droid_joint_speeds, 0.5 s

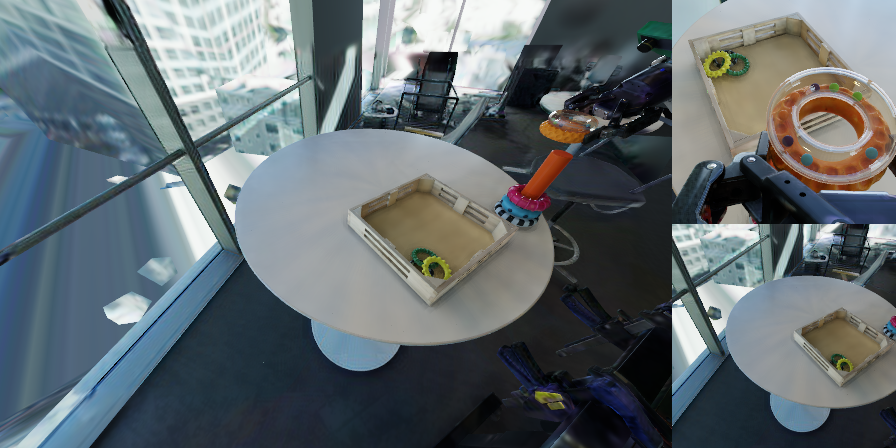R joints -27 29 -17 -106 58 97 40, 537 -215 235, 30 77 -57, 93 -36 1, 82. Camera 344 473 449, 61 -34 -72, -48 -88 1

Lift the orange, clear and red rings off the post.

[-0.01, 0.33, 0.03, 0.34, 0.18, 0.09, 0.09, 0.24]
